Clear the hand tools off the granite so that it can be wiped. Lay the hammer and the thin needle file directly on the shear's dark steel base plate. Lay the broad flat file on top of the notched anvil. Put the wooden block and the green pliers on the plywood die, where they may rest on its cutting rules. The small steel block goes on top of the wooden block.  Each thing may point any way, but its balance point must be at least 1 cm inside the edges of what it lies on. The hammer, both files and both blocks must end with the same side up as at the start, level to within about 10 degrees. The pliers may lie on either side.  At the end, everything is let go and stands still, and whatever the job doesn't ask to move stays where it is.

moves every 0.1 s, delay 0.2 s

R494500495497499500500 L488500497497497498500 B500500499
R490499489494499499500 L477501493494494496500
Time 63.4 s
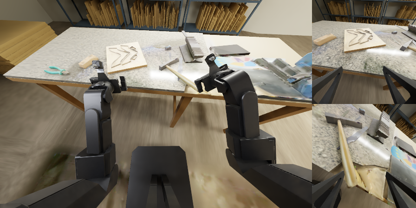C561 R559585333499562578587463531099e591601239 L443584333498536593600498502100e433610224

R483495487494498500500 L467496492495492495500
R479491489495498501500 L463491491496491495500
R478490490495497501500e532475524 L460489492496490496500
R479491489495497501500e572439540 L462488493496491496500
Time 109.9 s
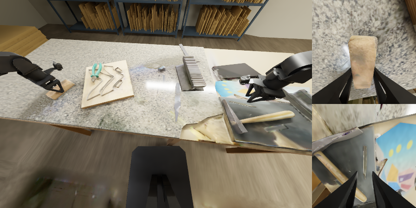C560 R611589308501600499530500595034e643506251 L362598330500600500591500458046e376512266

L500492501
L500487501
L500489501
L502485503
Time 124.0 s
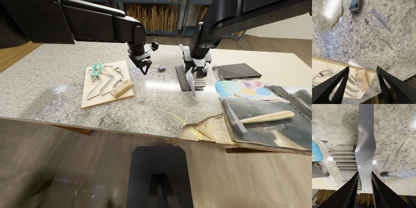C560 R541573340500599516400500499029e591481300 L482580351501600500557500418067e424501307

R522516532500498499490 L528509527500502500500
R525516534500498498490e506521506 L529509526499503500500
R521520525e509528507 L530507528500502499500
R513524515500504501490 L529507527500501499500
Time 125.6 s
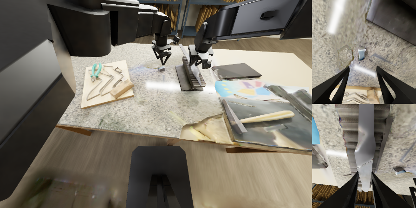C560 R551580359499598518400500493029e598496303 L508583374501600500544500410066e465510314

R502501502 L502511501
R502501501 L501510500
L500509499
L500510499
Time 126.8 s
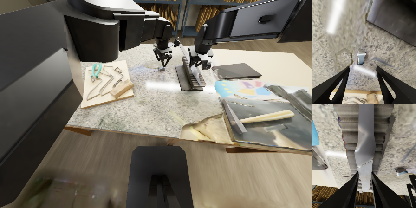C560 R552581359499598518400500494029e599498303 L509587374500600500545500410066e468514314

hold
R499500500500499500519 L500502502503503495500
R499500500500499500519 L500503504505506490500
R500500500500500500517 L497504500503508489500
L493504501503507489500
R500489500 L496507499502505491500
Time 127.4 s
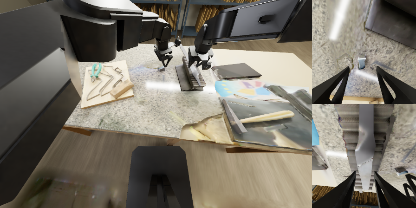C560 R552581359499598518400500494043e599497303 L511588376510599505539501408066e466514314

R500478500 L498512496501504494500
R500469501 L501521494500503497500
R499464502 L499527494
R498478500 L498519496
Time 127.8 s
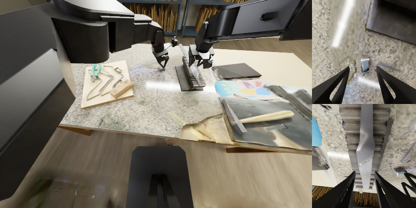C560 R553577358500599516400501494045e599496302 L510591377521597509533502406066e461515315

R497492499 L496510500
R498499497 L499503502
R498500497e502504500 L500502502
R498500497e502504500 L499503500
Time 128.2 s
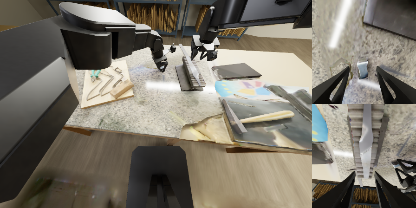C560 R553570360500598518400501494045e600491300 L510597376522597508533500406066e461519315

R497500499 L499504499e497506500
R499503497 L498503499
R500503498 L503501498498499497500
R499502498
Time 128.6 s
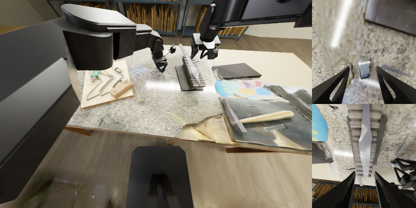C560 R552569359499598518400500494045e600491300 L509599376520598509532502405066e462520315

R500502499 L500498502500499499460
R500502499 L501498500500499499460
L501498500500499499460
L502499499499501499470
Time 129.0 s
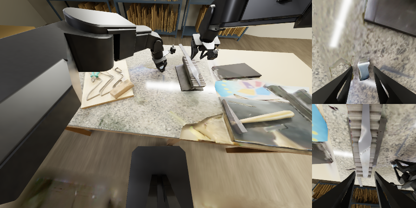C560 R552569359499598518400500494045e600491300 L509599376520598508533501406041e461521315

L503499498499501499473
L499500502500499500473
L499499501500499500473
L499492501
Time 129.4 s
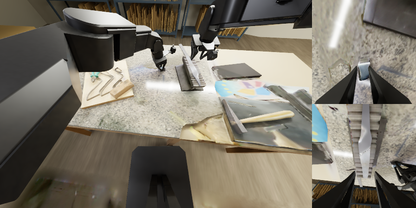C560 R552569359499598518400500494045e600492300 L509599376521597507532500405029e461521315

L501487500
L502488499
L500486500
L498483502
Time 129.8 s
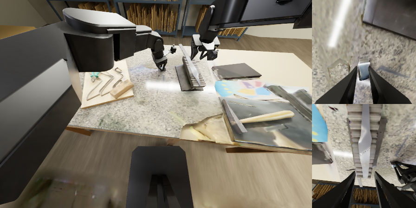C560 R552569359499598518400500493045e600492300 L510598375521598506533499406029e461521315

L499481504
L501481504
L501483502
L500483502
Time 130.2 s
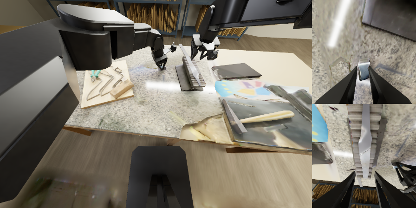C560 R552569359499598518400500494045e600492300 L510596375521598506534498406029e460519315

L499484502
L499487503
L499489502
L500491502
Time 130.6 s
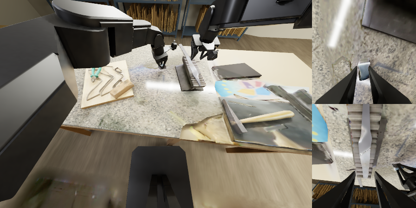C560 R552569359499598518400500494045e600492300 L510593375521598506533498406029e459518315

L500490502
L499490503
L500491503
L499493503
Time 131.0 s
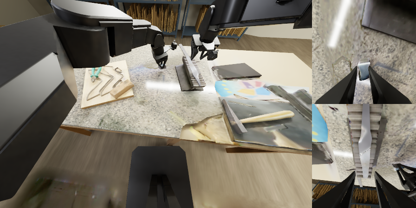C560 R552569359499598518400500494045e600492300 L510593375521598506533498406029e459517315

L499497501
hold
hold
hold
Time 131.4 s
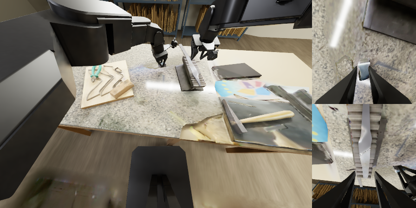C560 R552569359499598518400500494045e600492300 L510591376521598507533500406029e458516315

hold
L500488499
L498477497
L489473492
L480477486501499499490
L475489477500499500490
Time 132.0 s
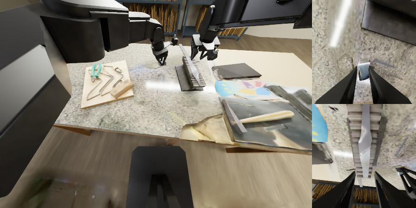C560 R552569359499598518400500494045e600492300 L509585375521598507533499406029e454513315

L476496472499500500490
L478500469499501500490e456500491
L476501471499500501490e457503489
L476503472499500500490
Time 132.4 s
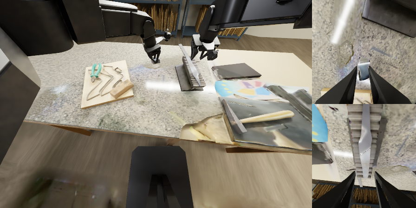C560 R552569359499598518400500494045e600492300 L498579368521597509538500407029e437506312

L475507472499500500490
L475507472500500501490
L473505474500499501490
L473504474
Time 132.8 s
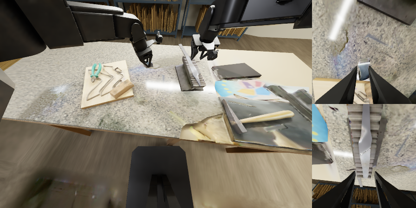C560 R552569359499598518400500494045e600492300 L488579358521597508541499409029e421506307

L472503475501499501490
L471504475500498502490e467506480
L471505473500499502490e468508479
L476506474500499499490
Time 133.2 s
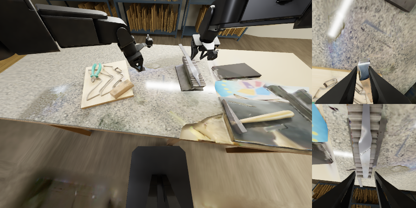C560 R552569359499598518400500494045e600492300 L477578349521597509544499410029e408505300

L475508472499499500490
L474511473
L474511474499499501490
L483511481
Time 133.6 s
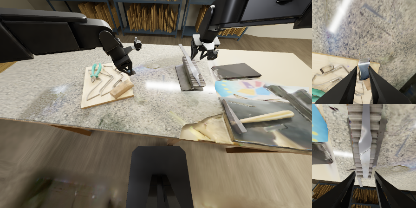C560 R552569359499598518400500494045e600492300 L467577342521597511546500411029e398505292

L486514483499499501490
L486516484
L483517482498499502490
L485518485497499502490e490513490
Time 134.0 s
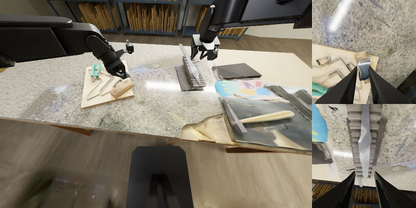C560 R552569359499598518400500494045e600492300 L460577335522597513548501413029e390506285

L491520488497500502490e494514495
L495519491
L497514494
L496515494
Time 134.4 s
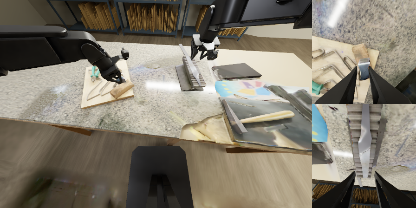C560 R552569359499598518400500494045e600492300 L455580331520597511550500413029e386508281

L495516494
L496517494
L497517495
L497516495
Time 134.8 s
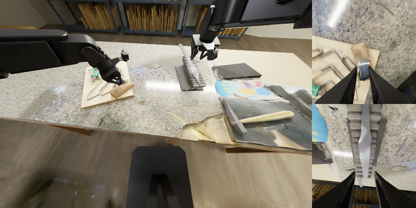C560 R552569359499598518400500494045e600492300 L454582331520597512550501413029e386509280

L497514495
L497512496
L497512496
L497512496
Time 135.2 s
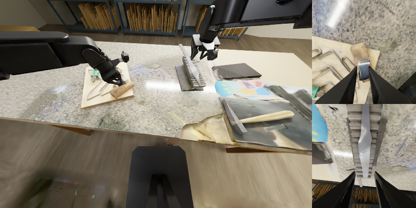C560 R552569359499598518400500494045e600492300 L455583331521597512550501413029e386510280

L497512496
L498509497
L498506499
L499503500
L500502500
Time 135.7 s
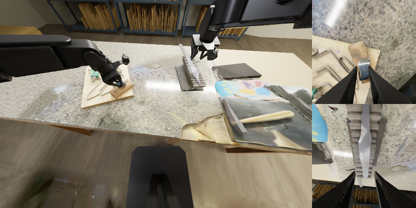C560 R552569359499598518400500494045e600492300 L454585330520597511549500413029e386511281

hold
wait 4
L499501500500500500531
L499501500500500500531
L500501500500500500526
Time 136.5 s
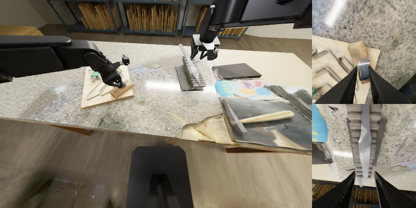C560 R552569359499598518400500494045e600492300 L454586330520597511549500413030e386511281

L500501500500500500507
hold
hold
hold
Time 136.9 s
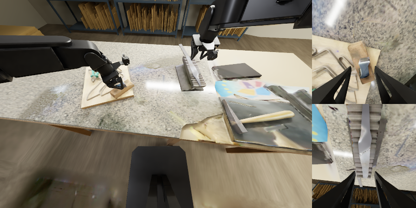C560 R552569359499598518400500494045e600492300 L454586330520597511549500413057e386511281

L500492500
L500484500
L502473502
L502466502
L503462504503500498500
L503466502503501497500
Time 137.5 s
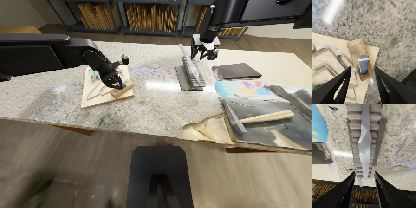C560 R552569359499598518400500494045e600492300 L453583329517598508550498413058e386510280

L504478500502501498500
L503486500
L504490499
L504490499
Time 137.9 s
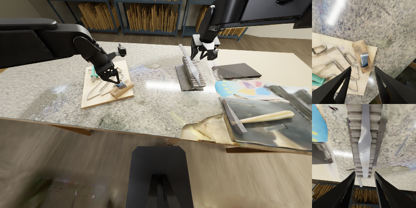C560 R552569359499598518400500494045e600492300 L453576329518598509550499413058e385506279

L504490499
L504490499
L502492501
L501495501
L500498500
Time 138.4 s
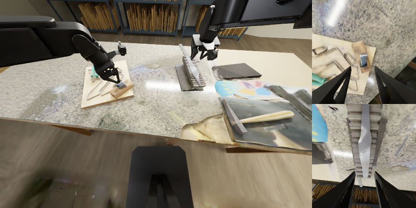C560 R552569359499598518400500494045e600492300 L454574329519598510549499413058e385506278

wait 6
B496499500
B491499500
B486499500
B482499500
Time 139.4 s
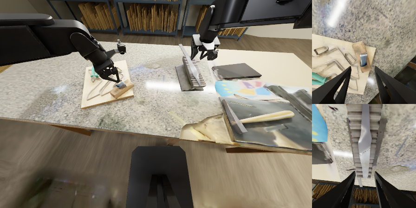C560 R552569359499598518400500494045e600492300 L454573329519598510549499413058e385505278

B480499499
B485499500
B490499500
B494499500
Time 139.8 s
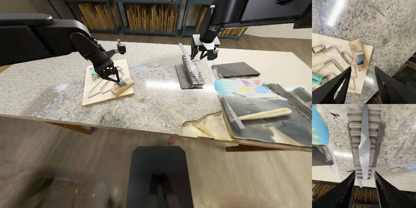C560 R552570359499598518400500493045e601492301 L454574329519598510550499413058e385506277

hold
hold
hold
hold
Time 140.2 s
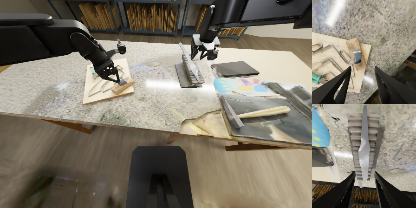C560 R552570359499598518400500493045e601492301 L454574329519598510550499413058e385506277

hold
hold
hold
hold
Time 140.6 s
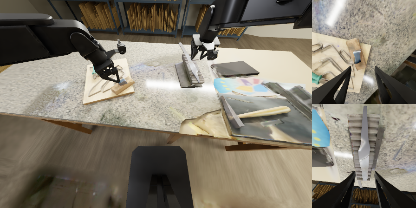C560 R552570360499598518400500493045e600492302 L453574331519598510549499413058e384506279

hold
hold
hold
hold
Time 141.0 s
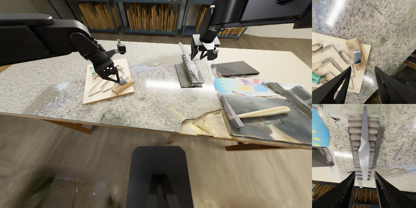C560 R552570360499598518400500493045e600492302 L453574331519598510549499413058e384506279

hold
hold
hold
hold
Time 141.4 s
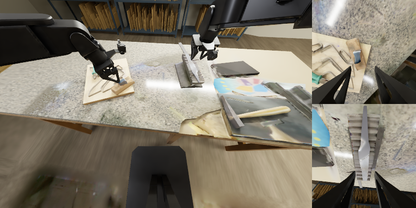C560 R552570360499598518400500493045e600492302 L453574331519598510549499413058e384506279

done
